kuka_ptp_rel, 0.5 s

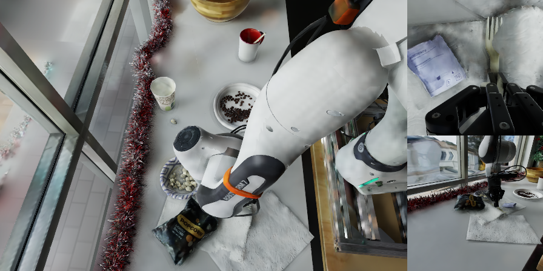R joints 28 32 -14 -133 31 144 5, 398 115 19, -33 10 -94, 29 96 0, 10. Camera 451 331 851, 4 -46 -89, -100 -9 0

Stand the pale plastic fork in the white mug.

PTP_REL {A1 1.16, A2 -5.25, A3 -2.08, A4 -1.31, A5 -3.30, A6 -3.34, A7 2.53}
GRIP(0.3)
